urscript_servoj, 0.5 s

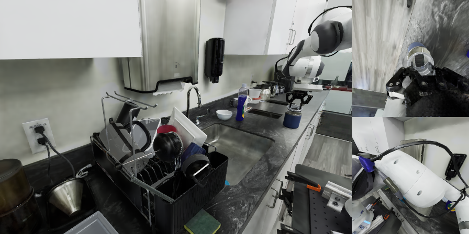R joints -54 50 -25 -78 26 132 -8, 226 -741 137, 5 -15 -99, 98 18 2, 52. Camera 257 565 464, 54 -77 -35, -82 -57 0
servoj([-0.9496, 0.8652, -0.4436, -1.3697, 0.4453, 2.2987, -0.1370])
rq_move(105)

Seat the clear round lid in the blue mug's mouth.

servoj([-0.9417, 0.8593, -0.4386, -1.4233, 0.4518, 2.3536, -0.1540])
rq_move(52)
